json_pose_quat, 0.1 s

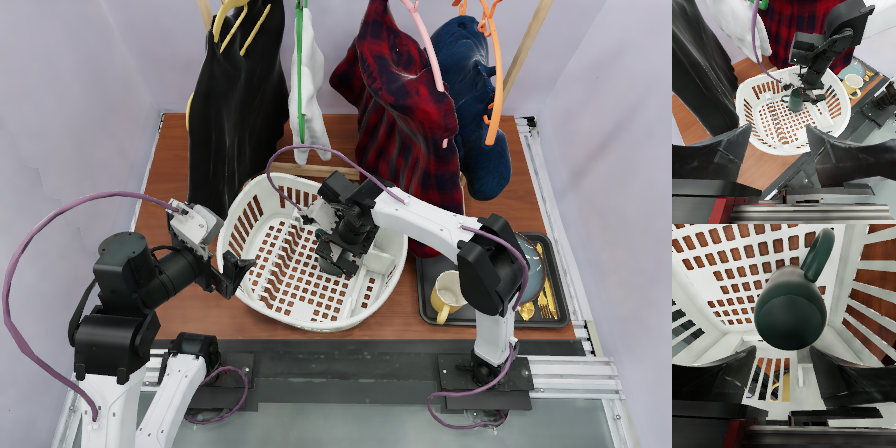R 242 -17 95, 2 22 -98, 91 -41 -7, 86. L 155 208 325, 75 -58 -31, -61 -79 -1, 86. Camera -151 30 965, 48 0 -88, 1 -100 1
{"right": {"position": [0.242, -0.017, 0.095], "rotation": [0.086, -0.837, -0.536, -0.067], "gripper": 0.086}, "left": {"position": [0.155, 0.208, 0.325], "rotation": [0.186, 0.766, -0.264, 0.555], "gripper": 0.086}}

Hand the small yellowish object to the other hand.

{"right": {"position": [0.262, 0.004, 0.152], "rotation": [0.100, -0.827, -0.535, -0.141], "gripper": 0.087}, "left": {"rotation": [0.186, 0.767, -0.263, 0.555], "gripper": 0.087}}
